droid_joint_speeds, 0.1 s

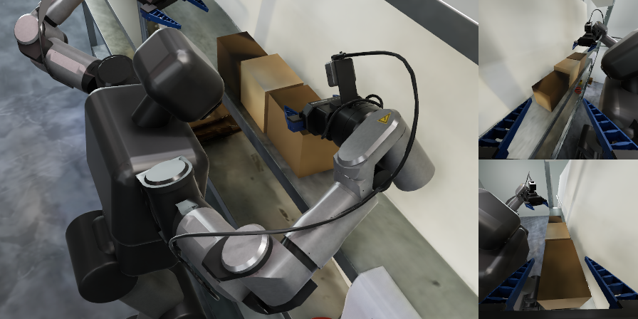R joints 74 -113 -114 -89 5 -84 33, 289 -177 547, 4 94 -33, 100 -4 0, 100. L joints 71 69 112 -112 -1 -76 -42, 192 253 549, 51 -82 -26, -85 -53 0, 100. Camera -175 -914 1163, 29 69 -66, 92 -39 0

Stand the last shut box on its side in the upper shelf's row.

[-0.20, 0.62, -0.03, -0.42, 0.09, 0.17, 0.32, 0.00, 0.00, 0.00, 0.00, 0.00, 0.00, 0.00, 0.00, 0.00]
